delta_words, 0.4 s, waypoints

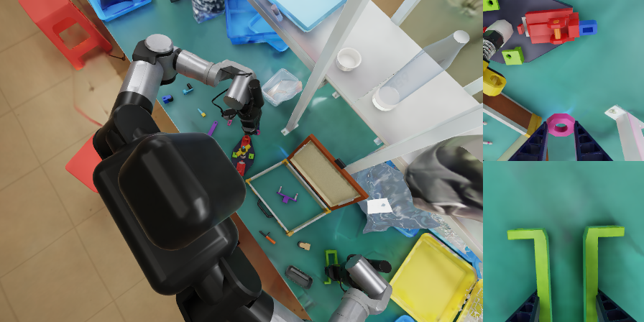R 380 1028 -228, 1 98 -20, -100 0 -3, 46. L 61 905 340, 19 97 -14, 27 9 96, 24. Camera 1044, 0 97 23, 100 0 0

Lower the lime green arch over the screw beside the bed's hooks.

R tipaway 0 close 46 L left 56 up 69 near 74 tipaway 5 cw 10 tipright 1 close 24
